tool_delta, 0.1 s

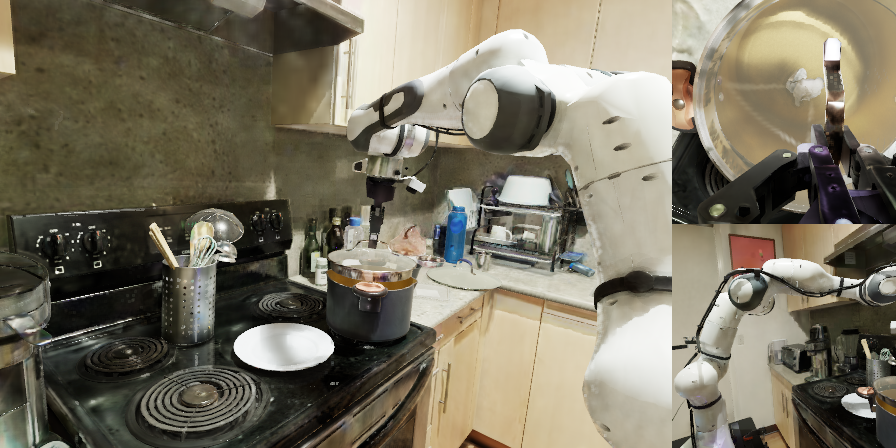R 105 208 973, -7 100 0, -12 -1 -99, 15. Camera 441, 1 17 99, 100 -6 0

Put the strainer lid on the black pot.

R498498500500500500485
